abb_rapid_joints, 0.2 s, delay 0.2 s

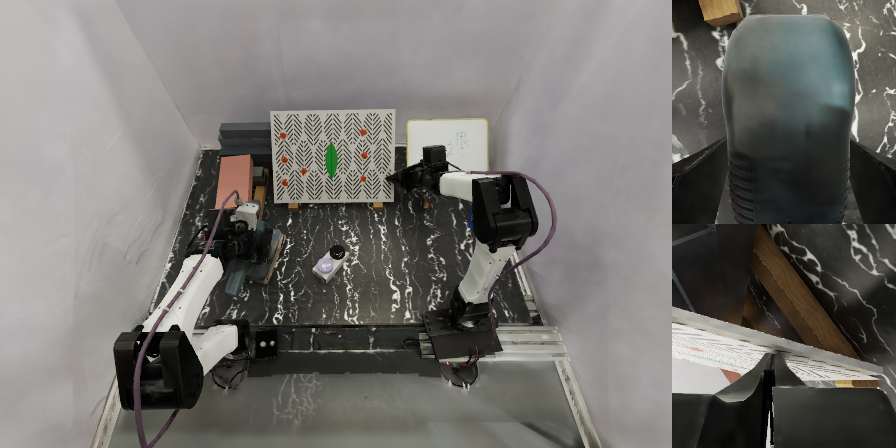R joints 2 108 62 3 -17 80, 478 -205 84, 70 32 -64, -61 -19 -77, 0. L joints -5 63 37 -28 8 11, 259 262 85, 57 -20 -80, -33 -94 0, 89. Camera -150 46 852, 52 -4 -86, -11 -99 -2
T_ROB_R: MoveAbsJ [1.8,107.9,62.4,3.1,-17.0,80.4], vmax, fine, tool0;
T_ROB_R: g_MoveTo 0.0;
T_ROB_L: MoveAbsJ [-5.2,62.7,37.0,-28.2,8.3,11.3], vmax, fine, tool0;
T_ROB_L: g_MoveTo 89.1;

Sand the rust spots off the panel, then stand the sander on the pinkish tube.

T_ROB_R: MoveAbsJ [2.0,109.9,63.7,5.7,-14.8,80.6], vmax, fine, tool0;
T_ROB_L: MoveAbsJ [-5.3,62.9,36.1,-27.3,8.5,11.1], vmax, fine, tool0;
T_ROB_L: g_MoveTo 64.7;
